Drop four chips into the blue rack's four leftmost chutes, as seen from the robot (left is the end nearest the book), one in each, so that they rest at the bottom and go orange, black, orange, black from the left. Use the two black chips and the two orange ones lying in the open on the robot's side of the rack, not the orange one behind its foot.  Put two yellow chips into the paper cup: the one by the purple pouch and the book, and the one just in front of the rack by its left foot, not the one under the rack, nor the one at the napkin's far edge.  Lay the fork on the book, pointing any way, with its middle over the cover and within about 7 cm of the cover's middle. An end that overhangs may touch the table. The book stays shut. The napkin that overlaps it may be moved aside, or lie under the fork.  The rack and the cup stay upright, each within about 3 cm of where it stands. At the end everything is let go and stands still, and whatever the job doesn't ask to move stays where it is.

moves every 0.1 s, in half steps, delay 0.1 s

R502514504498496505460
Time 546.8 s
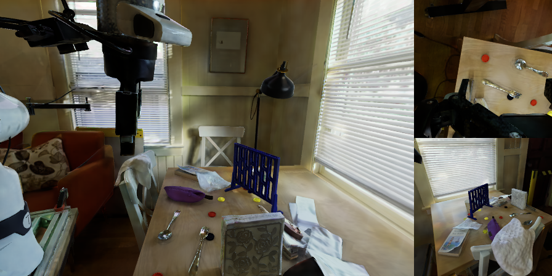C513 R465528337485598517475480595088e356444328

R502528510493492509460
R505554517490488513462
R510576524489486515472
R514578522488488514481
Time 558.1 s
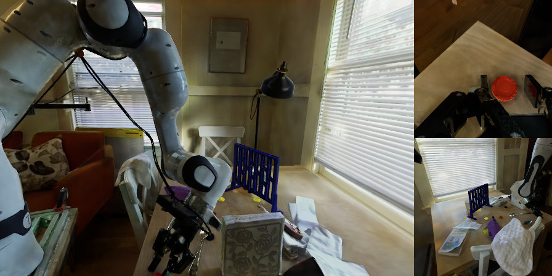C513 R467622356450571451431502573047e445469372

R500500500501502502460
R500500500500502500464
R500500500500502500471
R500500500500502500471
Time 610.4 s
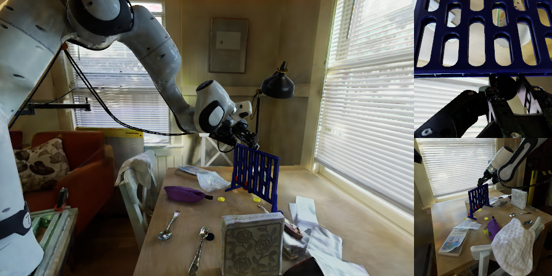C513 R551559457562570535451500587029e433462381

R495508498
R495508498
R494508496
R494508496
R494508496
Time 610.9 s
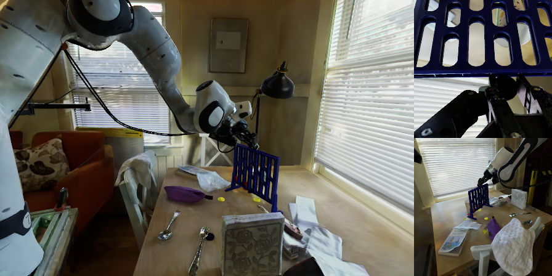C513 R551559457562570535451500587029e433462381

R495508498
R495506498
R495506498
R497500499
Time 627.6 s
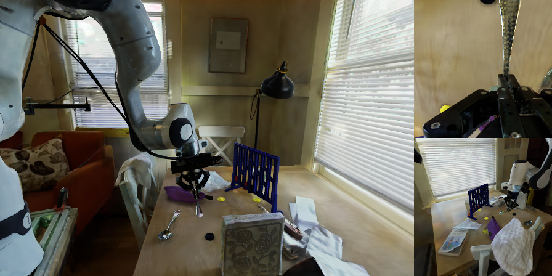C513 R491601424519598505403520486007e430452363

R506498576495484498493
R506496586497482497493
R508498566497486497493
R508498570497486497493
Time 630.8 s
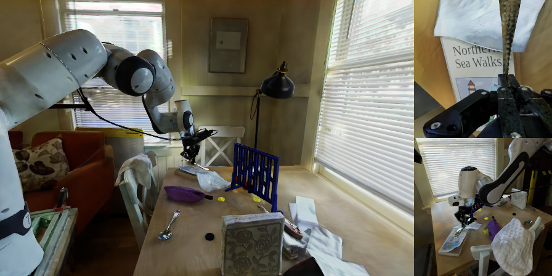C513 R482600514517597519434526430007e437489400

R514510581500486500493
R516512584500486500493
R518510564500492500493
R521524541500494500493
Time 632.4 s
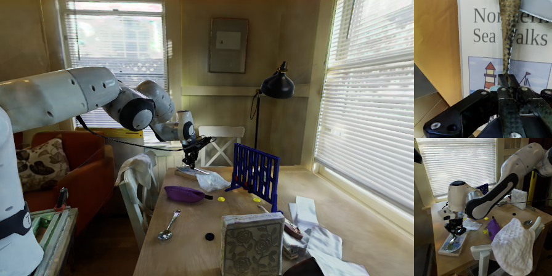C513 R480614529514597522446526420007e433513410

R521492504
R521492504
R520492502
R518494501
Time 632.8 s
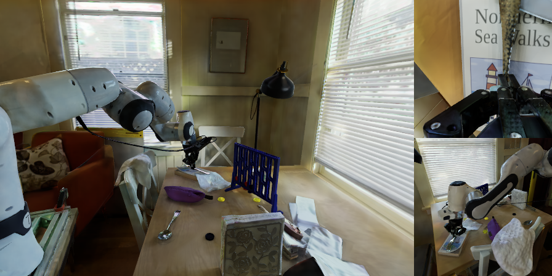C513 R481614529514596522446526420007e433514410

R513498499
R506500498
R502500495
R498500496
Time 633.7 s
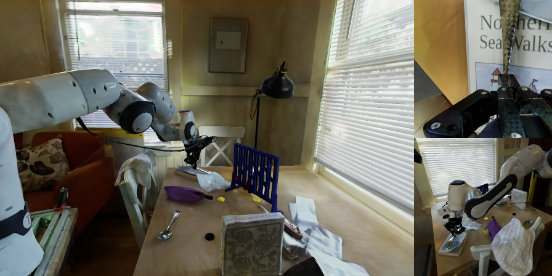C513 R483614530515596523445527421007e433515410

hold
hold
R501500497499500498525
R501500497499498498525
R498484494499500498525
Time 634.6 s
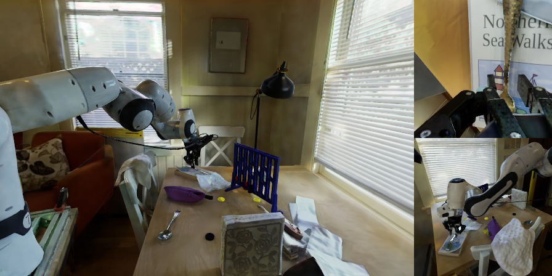C513 R482610530515596523445527421032e433511409

R488414410480512489515
R496434391479514485513
R507464376479514485500
R514484368480514484500
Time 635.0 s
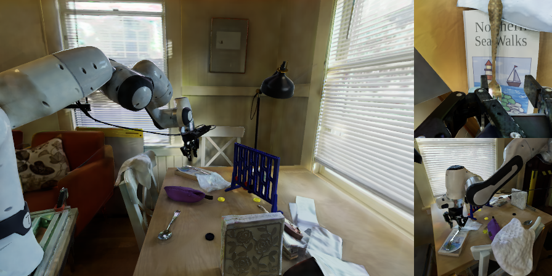C513 R480597523518597516443524422048e433496406

R517498365480514484500
R514500394486510486500
R513498401488510486500
R513496401489510485500
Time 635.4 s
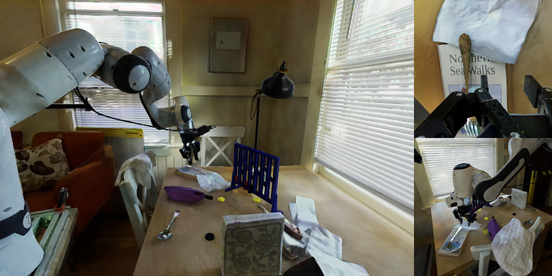C513 R483597509523597506439519423048e434487402

R516496394489510485500
R513492417493508488500
R514492414493508488500
R515492411492508486500
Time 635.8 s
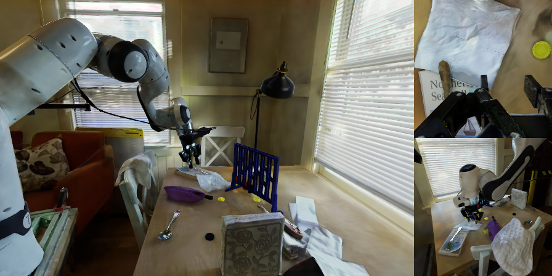C513 R485598495526596498436516425048e433480398

R517494400489510485500
R511494422495508487500
R512492419493508488500
R514492414493508488500
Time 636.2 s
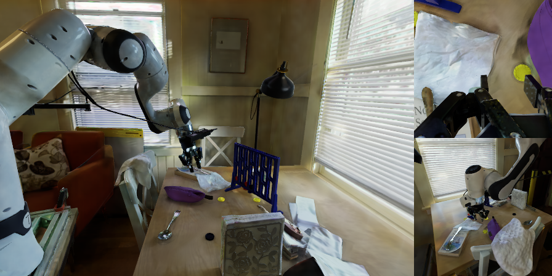C513 R487599483530595491433513427048e432475395

R516492402490508487500
R513492423493506488500
R514492418493508488500
R512490415493508488500
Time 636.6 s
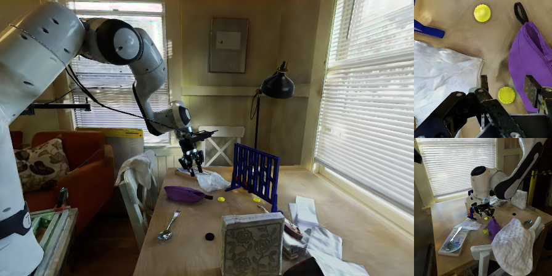C513 R489600472532593484431512429048e431471393

R516492402490510487500
R511490422491508489500
R512490419491508489500
R512490415491508489500
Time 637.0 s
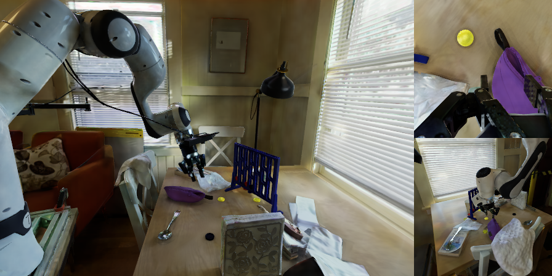C513 R491601460534591478428510432048e430468390

R516490404488510488500
R513490423491508489500
R513490421491508489500
R513490417489508489500
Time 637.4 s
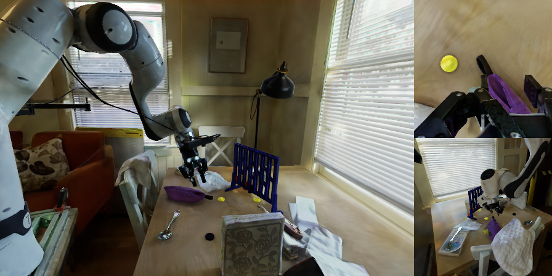C513 R493601449535589470425508435048e429465388

R515490405488510488500
R512490426491506489500
R513490423491508489500
R514488418491508489500
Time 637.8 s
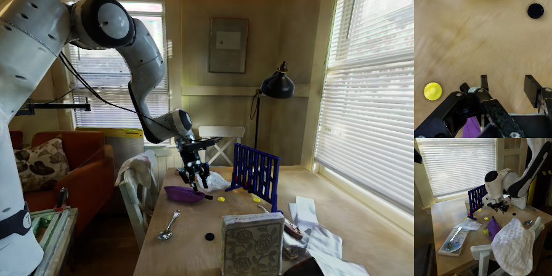C513 R495602437535586463422505438048e429464386

R516490409488510488500
R513490427492506490500
R514490425492506490500
R514490420492506490500
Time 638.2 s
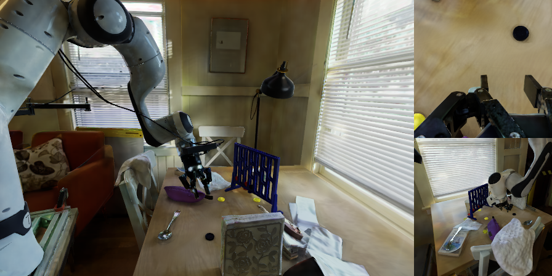C513 R497602425535583456419503441048e429462385

R518490408489508489500
R514490429492506490500
R514498429492508490500
R515504427489508489500
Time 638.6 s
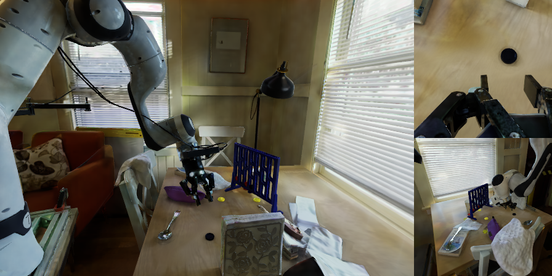C513 R499603414534579450416501445048e430462383

R517508417488508488500
R514508436492506490500
R514526455492506490500
R514536472492506492500
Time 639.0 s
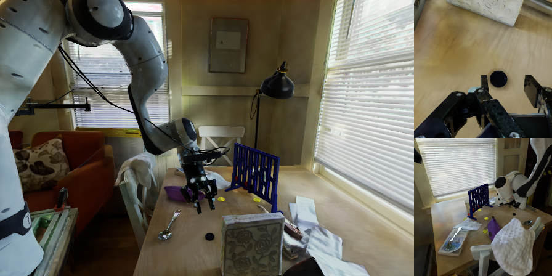C513 R501604402533575443414500449048e431462383

R515544483492504490500
R518546490492504490500
R522542495494502490500
R522528502496500491500
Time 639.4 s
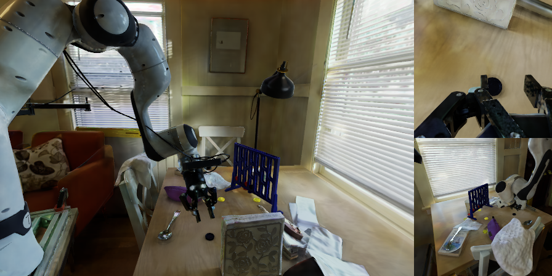C513 R500609398532573440412499452048e433465384

R523522503497500493500
R521518504499498492500
R521518504499498492500
R519520503499498492500
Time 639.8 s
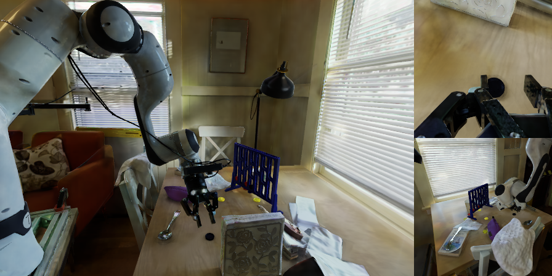C513 R501613397531572438411498454048e435468386

R519522503499496492500
R519518505501496491500
R518514508501496491500
R517510510501496493500
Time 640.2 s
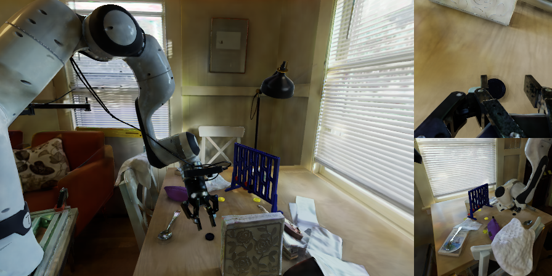C513 R501615396531571437411498454048e436470387

R517506510501496493500
R517506510501496493500
R515506511501496493500
R513506510502496495500
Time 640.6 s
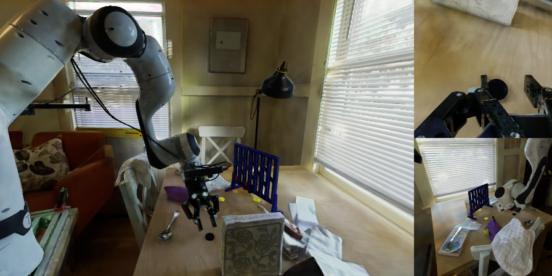C513 R502615396532571437411499454048e436471387

R508506508
R504504505
hold
hold
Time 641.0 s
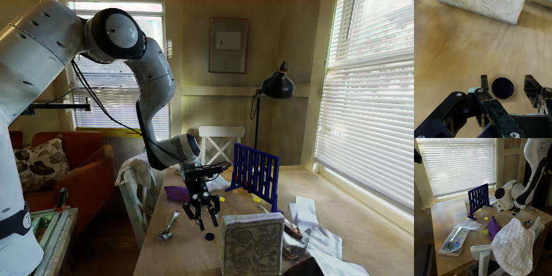C513 R503616397534571438412501452048e436471388

hold
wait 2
R498508496
R500516494
R500520494
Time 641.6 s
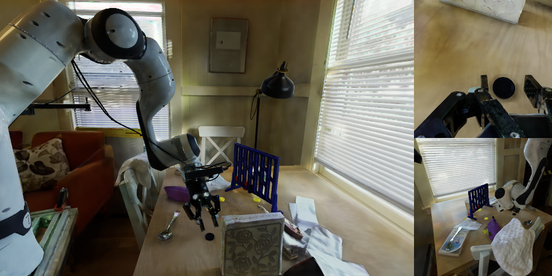C513 R504616397534571438412501452048e436472388

R501524491
R501524493
R504522494
R503518497
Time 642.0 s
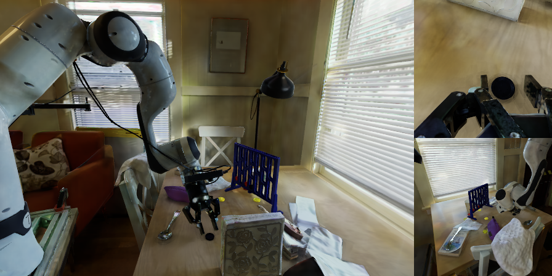C513 R504619396534571438412501452048e437473389

R504514498
R504512498
R504510498
R502506499
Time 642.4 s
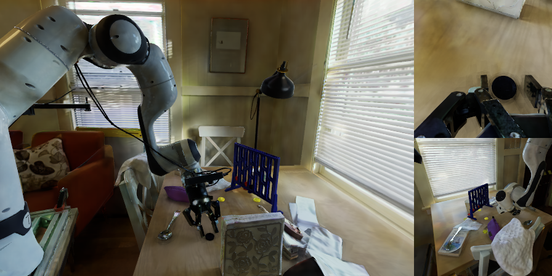C513 R504621396534571438412501452048e438474389

R502504499
hold
hold
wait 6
R500500500500502500460
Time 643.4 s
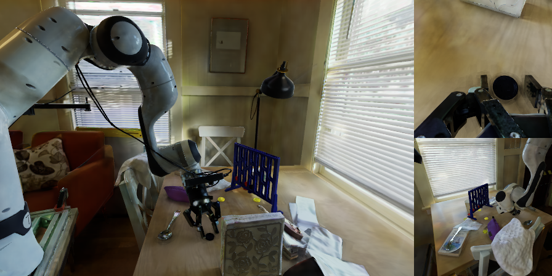C513 R504622396534571438412501452048e438475389

R500500500500502500460
R498500501500500500460
R498502501500500500464
R496502502500500500471
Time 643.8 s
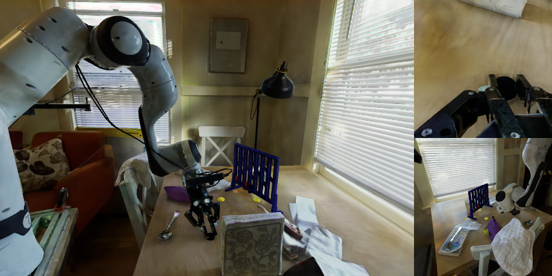C513 R504622396534571438412501453029e438475389

R496502502500500500471
R498500501500500500471
R498500501
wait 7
R495486504503504503490
R493470509508508503490
R489454515516518508490
R488438518522526512490
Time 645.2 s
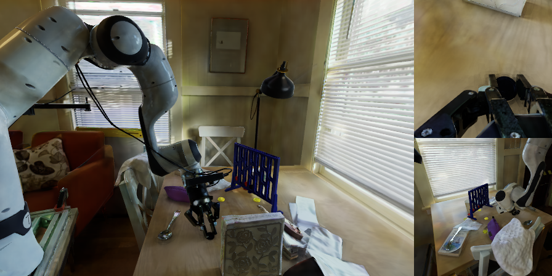C513 R504621397533572439411502454029e438474388

R496422526530532514490
R503416533533534517490
R511412547536534518490
R519412561537532515490
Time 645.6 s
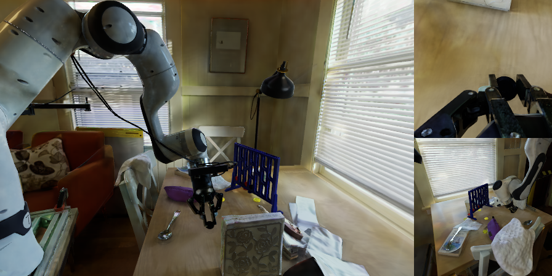C513 R504613402521581445405504470029e438469382

R521416567538532514490
R521422567538532512490
R521426565538532512490
R521430565537532511490
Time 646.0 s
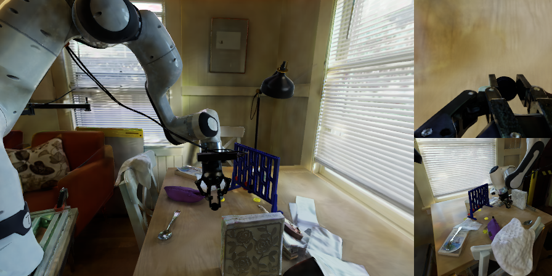C513 R508602412509591460401505488029e438464376

R521430565538532508490
R521430567539532505490
R524428568540532503490
R525428570541532500490
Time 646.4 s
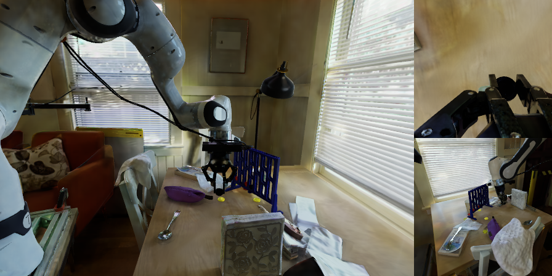C513 R513593422502597476400503507029e438462372

R527428569542534498490
R525428570542536496490
R524428568540538492490
R524428568539538490490
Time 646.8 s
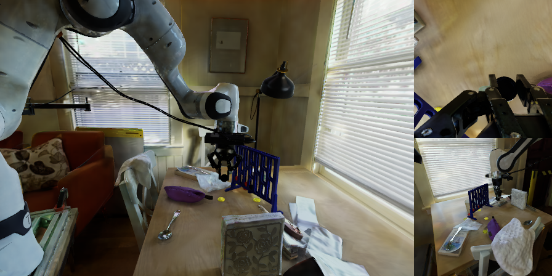C513 R517585431501600494403502522029e437460369

R524428568538538488490
R521428565537538489490
R519430561536538487490
R518430560535538485490
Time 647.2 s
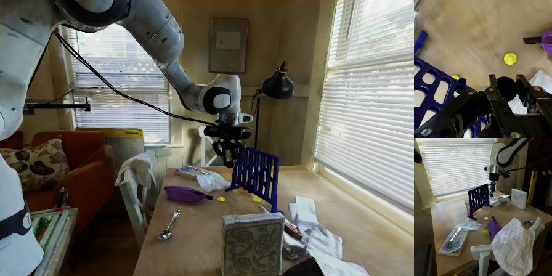C513 R524575444509599514410502543029e435458368

R518428558534538482490
R517428556533538480490
R517428556533536480490
R518428558530536479490
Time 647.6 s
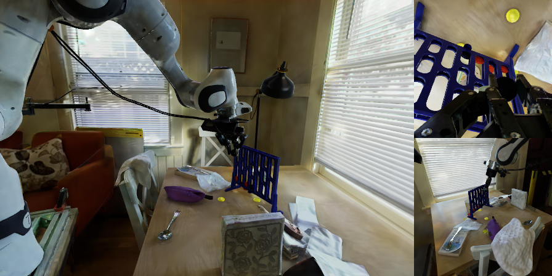C513 R529565454523593528420502560029e433456368

R524430557528536478490
R530432557527538476490
R535448548523538473490
R538462540523538471490
